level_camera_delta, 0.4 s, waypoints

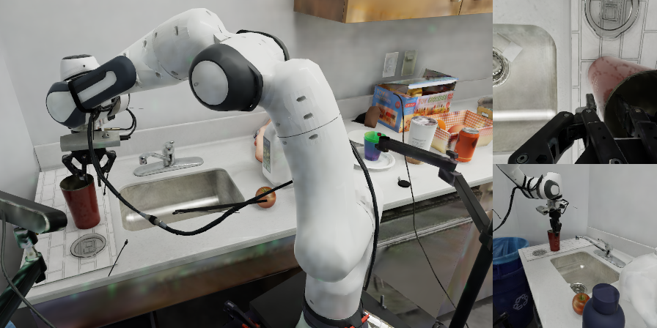R -430 540 857, -9 100 -4, -92 -10 -38, 28. Camera 675, 0 49 87, 100 1 0

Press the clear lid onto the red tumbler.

R482447497499500500499
